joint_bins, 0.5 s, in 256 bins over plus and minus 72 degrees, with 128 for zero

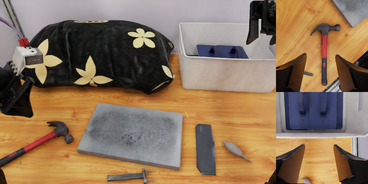R joints -10 96 94 -42 -4 -6, 440 -375 238, 70 -5 -71, -5 -100 1, 65. L joints 14 67 56 -62 31 59, 229 299 155, 36 -44 -82, -76 -65 1, 66. Camera -155 -23 549, 75 4 -67, 3 -100 -2

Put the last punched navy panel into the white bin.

128 125 125 128 128 128 189 128 128 128 128 128 128 189
